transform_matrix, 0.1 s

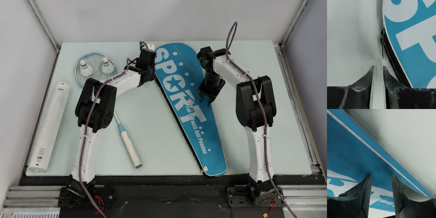R 392 -158 41, 6 -8 -100, -55 -83 3, 32. L 546 99 35, 76 -2 -65, -3 -100 -1, 11. Camera -183 3 947, 51 2 -86, 0 -100 -2
right matrix: 0.831 -0.553 0.059 0.392 -0.548 -0.832 -0.080 -0.158 0.094 0.034 -0.995 0.041; gripper: 0.032
left matrix: 0.652 -0.033 0.757 0.546 -0.030 -0.999 -0.018 0.099 0.757 -0.012 -0.653 0.035; gripper: 0.011

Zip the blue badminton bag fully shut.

right matrix: 0.842 -0.538 0.041 0.388 -0.536 -0.843 -0.044 -0.147 0.058 0.015 -0.998 0.034
left matrix: 0.655 -0.036 0.755 0.558 -0.035 -0.999 -0.018 0.095 0.755 -0.015 -0.656 0.027
